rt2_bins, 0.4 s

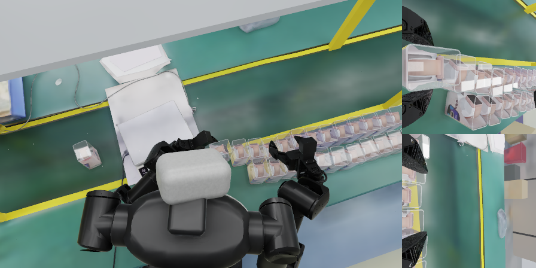R 379 -344 246, 81 20 -56, 25 -97 2, 92. L 346 -100 146, 25 -72 -65, -95 -32 0, 67. Camera -33 -26 1284, 37 1 -93, 5 -100 1

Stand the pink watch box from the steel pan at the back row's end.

0 128 128 128 128 128 128 0 128 128 120 128 128 128 104
